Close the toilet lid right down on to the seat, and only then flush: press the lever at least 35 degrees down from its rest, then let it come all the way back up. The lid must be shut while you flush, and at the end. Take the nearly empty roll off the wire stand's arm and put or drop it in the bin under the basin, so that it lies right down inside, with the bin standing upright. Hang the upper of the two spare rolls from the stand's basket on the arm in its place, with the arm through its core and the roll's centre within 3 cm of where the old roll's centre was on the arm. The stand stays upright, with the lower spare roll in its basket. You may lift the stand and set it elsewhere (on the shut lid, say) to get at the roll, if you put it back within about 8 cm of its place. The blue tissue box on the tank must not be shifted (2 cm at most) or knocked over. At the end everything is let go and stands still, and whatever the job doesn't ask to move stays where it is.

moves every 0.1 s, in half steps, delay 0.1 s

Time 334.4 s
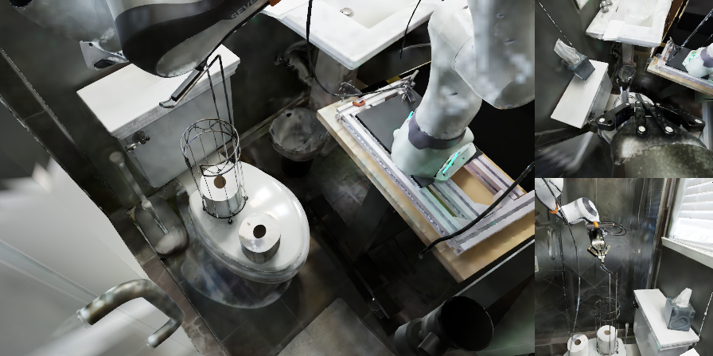C558 R470613386532577556584505446000e561532372

R462494524506492489500
R465494524504492491500
R467494520503494492500
R472492517505496494500
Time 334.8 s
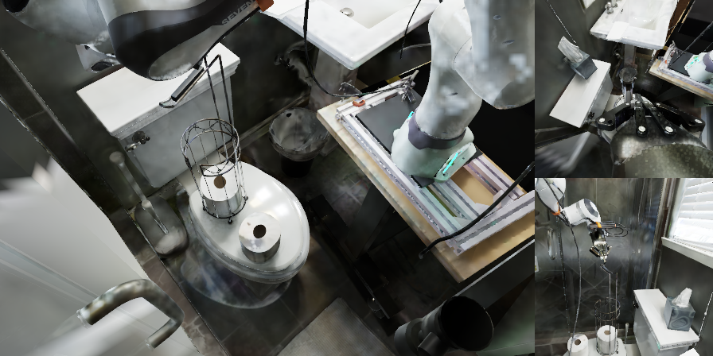C558 R468613388532576557586502449000e559533372

R475492516504498495500
R476490515505498496500
R479490514505498496500
R479492514505498496500
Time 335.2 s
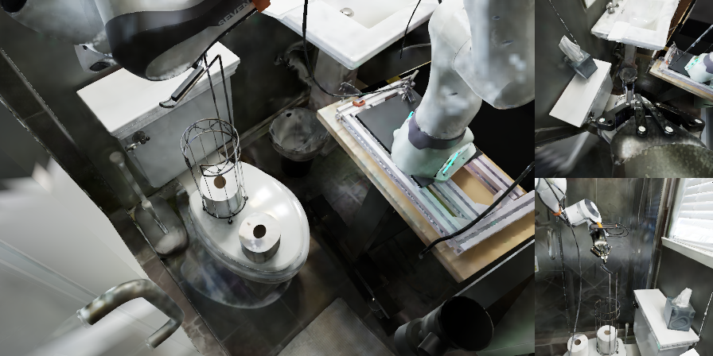C558 R467613388532575558586502450000e558534372

R480494510
R482496507
R489496502
R494496501
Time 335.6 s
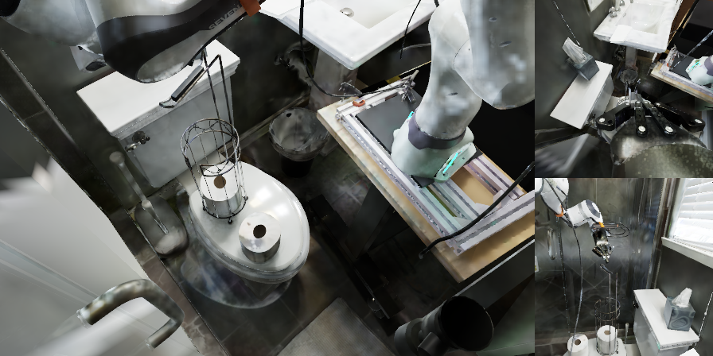C558 R465613390533574559587502450000e556535371

R500496497
R503496500
R504498498
R504500498
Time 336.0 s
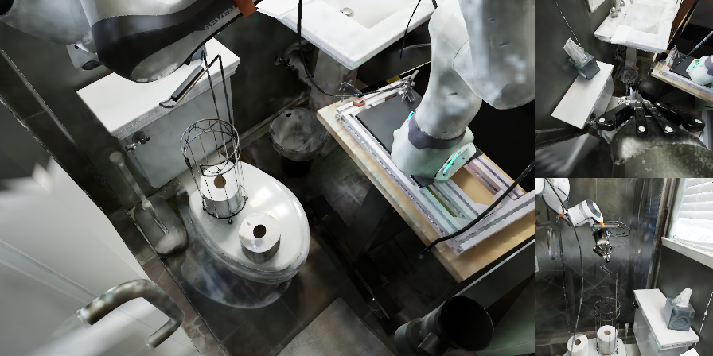C558 R464612390533574559587502450000e556535371

R506500499
R506500499
R506500499
R506500499
R506500499
R506500499
R506500499
R506500499
R504500498
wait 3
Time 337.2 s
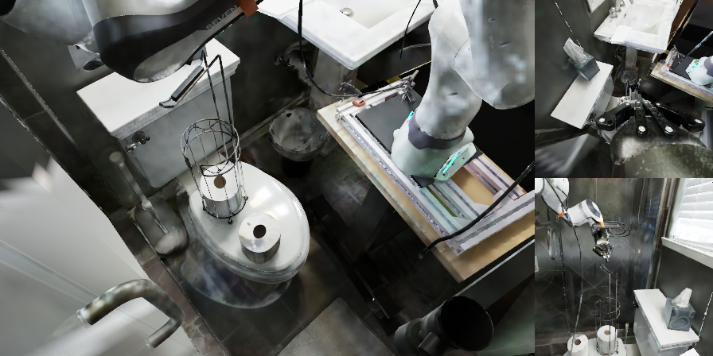C558 R465612390533573559587501450000e556535371

hold
hold
hold
R497502500500500500540
R497502500500500500540
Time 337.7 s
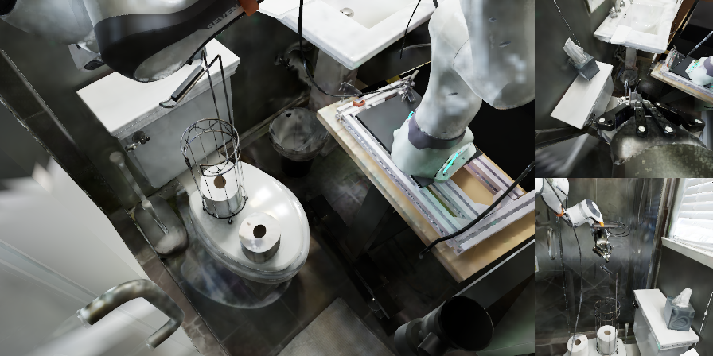C558 R465612390533573559587501450003e556535371

R497500500500500500540
R497500500500500500540
R497502500500500500533
R497500500500500500524
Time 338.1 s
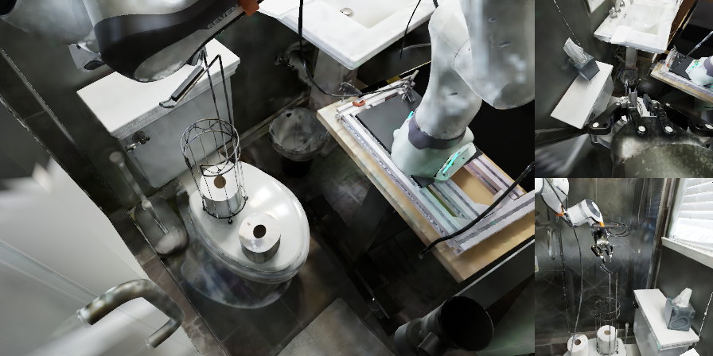C558 R465612390533573559587501450036e556535371

R497500500500500500514
R497502500500500500505
hold
hold
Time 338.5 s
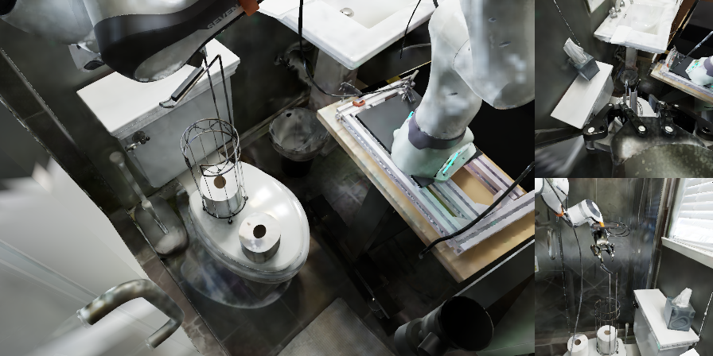C558 R465612390533573559587501450054e556535371

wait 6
R498510503
R501520506
R503536510
R506548515
R506542515
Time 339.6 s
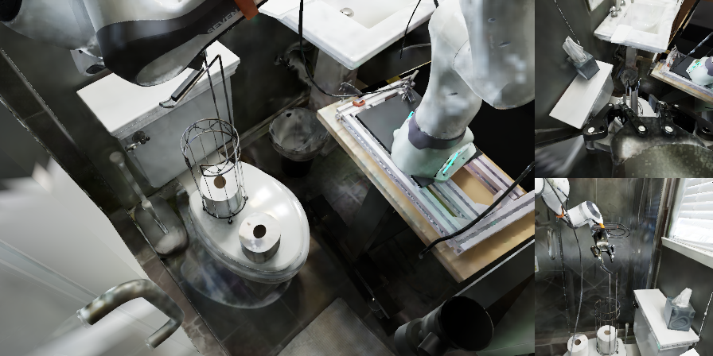C558 R465615390533573560587501451054e556535371

R508540516
R509536514
R508532513
R507526510500500503500
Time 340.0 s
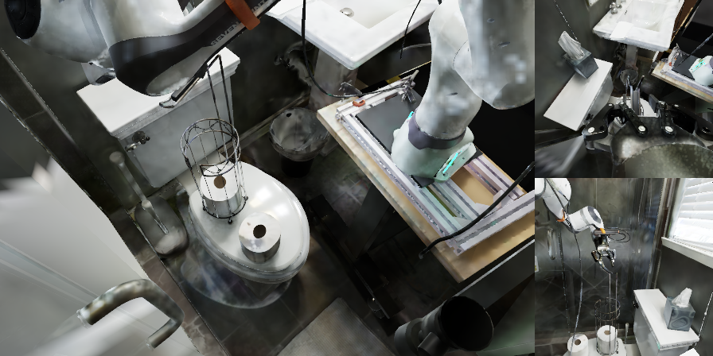C558 R466621392533573559587500451054e555536372

R507522510
R507520510
R507520510
R506520512
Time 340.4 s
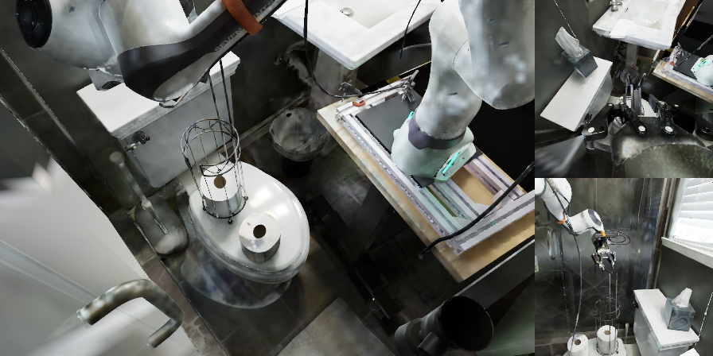C558 R466624392533573559588500452054e555536372

R506520512
R506516509
R504510508
R502506507
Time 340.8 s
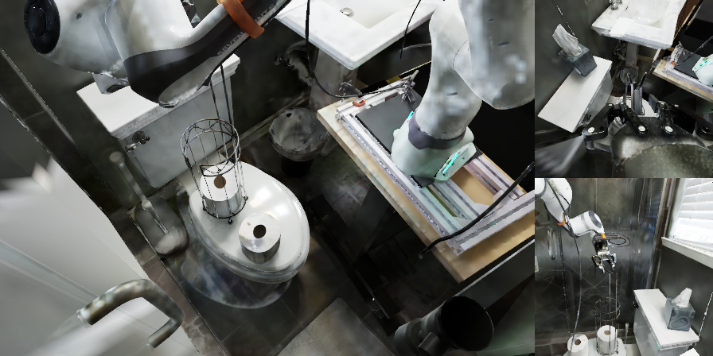C558 R467626393533573559588500452054e555536372

R502504507
R502502507
R502502507
R504502505
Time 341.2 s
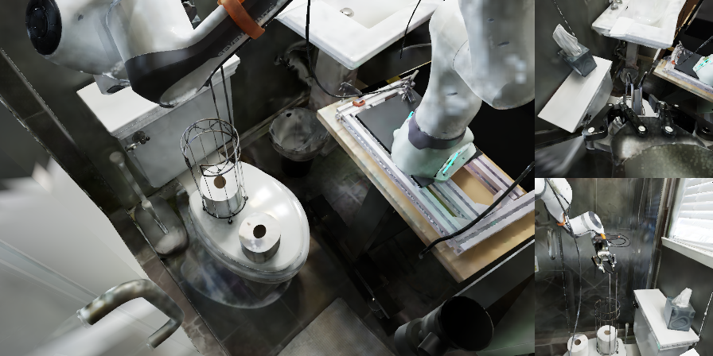C558 R467627393533573560588500452054e555536372

R502500504
R503498502
R503498500
R503496500
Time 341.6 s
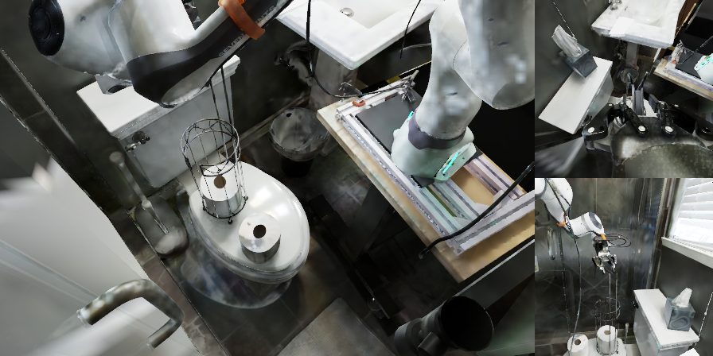C558 R467627394532573560587501451054e555536372

R503496500
R503496500
R503498500
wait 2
R501500498500500500460
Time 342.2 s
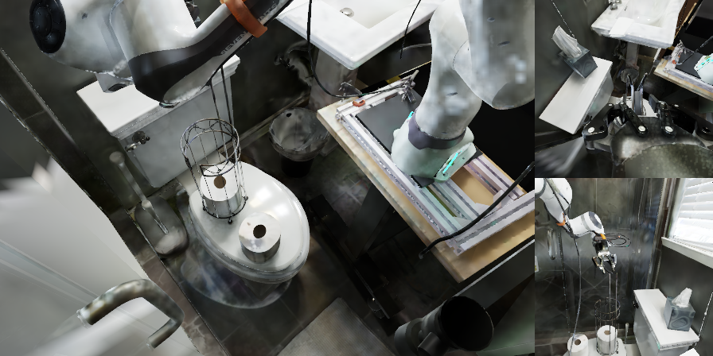C558 R467627394532574560587501451054e556535372

R500500497500500500460
R498500499500500500460
R498500499500500500460
R498500499500500500468
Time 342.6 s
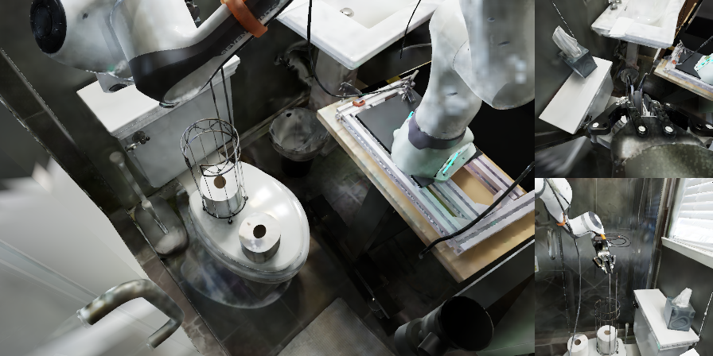C558 R467627394532574560587501451026e556535372

R500500497500500500475
R500500497500500500475
R500500497500500500475
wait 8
R500488500497502500490
R500478500
R502456501494502501490
R505436504492502501490
R518424519492504501490
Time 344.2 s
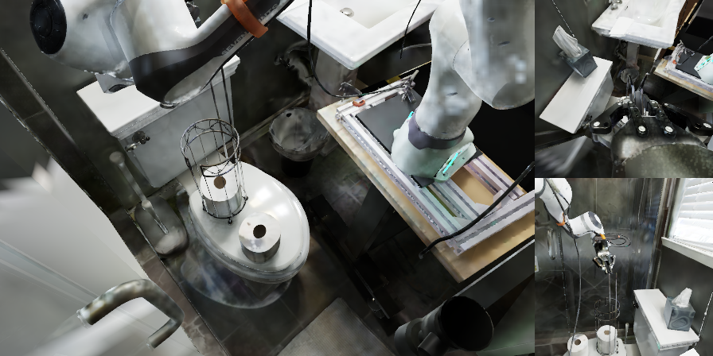C558 R467626394532574559587501451026e557535373

R534414535492504501490
R553416557493506500490
R573424572495508496490
R567440560496506495490
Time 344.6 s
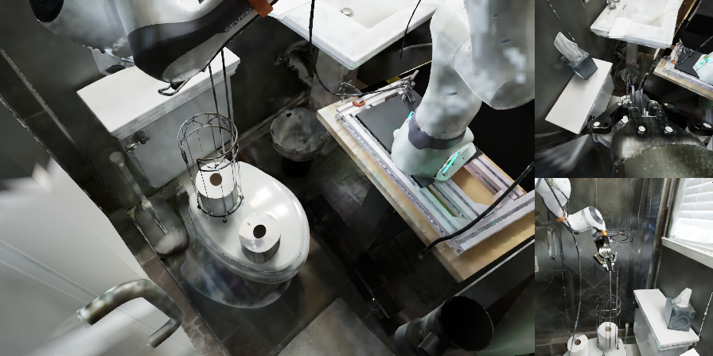C558 R469621397531576557586503449026e560532375

R572452564496506495490
R573460567496504495490
R567462565495504496490
R569462571497504498490
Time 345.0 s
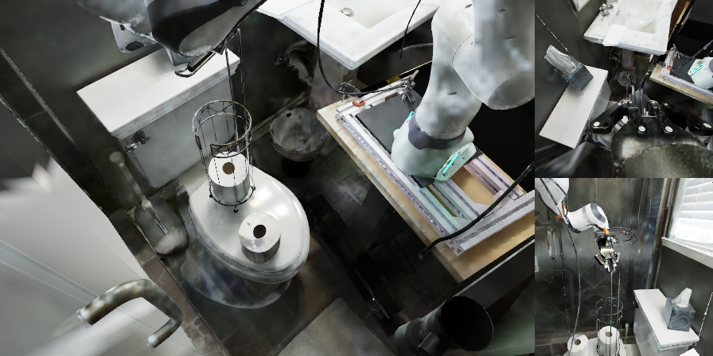C558 R478618406535576555583501445026e567529378

R569462579496504499490
R564464575
R566462579497502500490
R568462583
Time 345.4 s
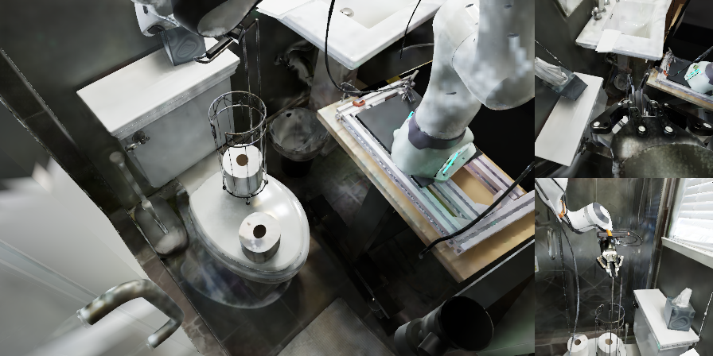C558 R488618416539576552580499440026e574526381

R563462579499500502490
R563462582500500500490
R567462585500502500490
R561462578
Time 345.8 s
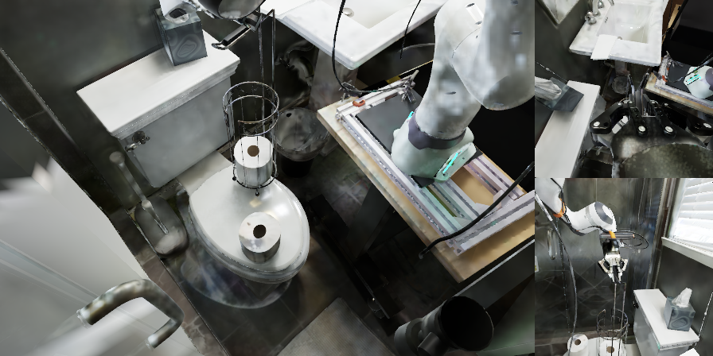C558 R497618426541576550577499437026e580523384

R562462581499500502490
R563462582499500502490
R560462577500500503490
R562464581500500503490
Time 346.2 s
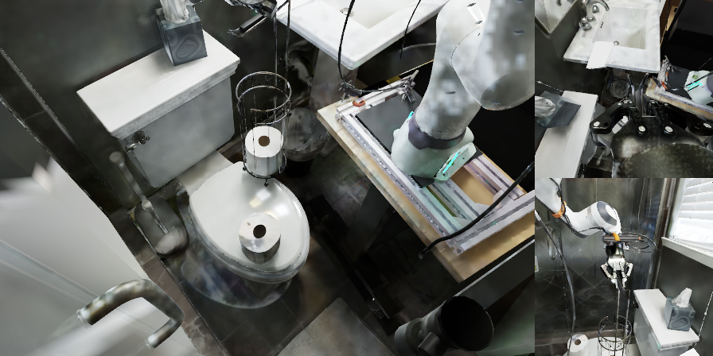C558 R506618436543576548575499434026e586522386

R562464581500500500490
R551466568
R548466563500498500490
R541468558
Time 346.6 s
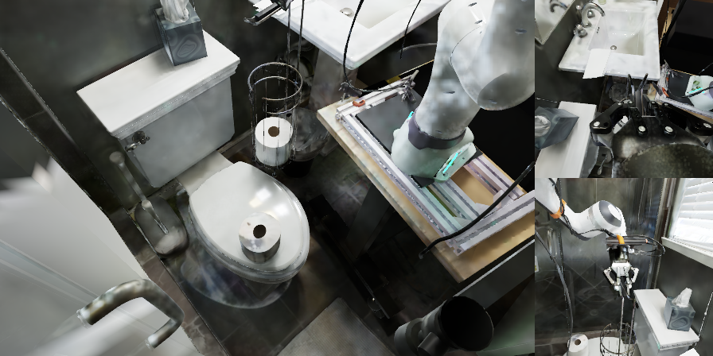C558 R514618445545576547573499431026e592521388

R535468554499498502490
R527468545
R522466541
R518466539
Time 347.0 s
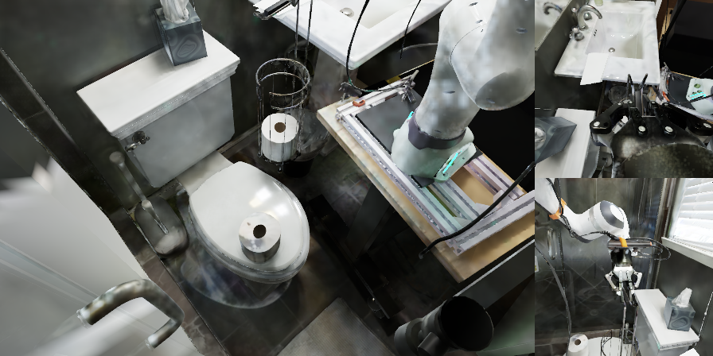C558 R518619449546576546571499430026e595521388

R517466538
R517466538
R517466538502496501490
R515464536
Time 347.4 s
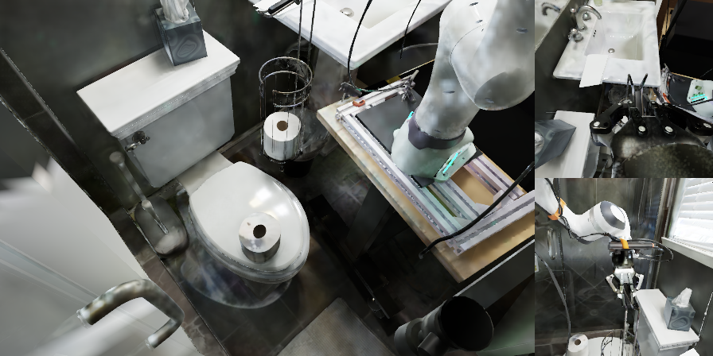C558 R521619452546576546571500430026e596521389

R515464536
R513464532
R508464529
R505464524
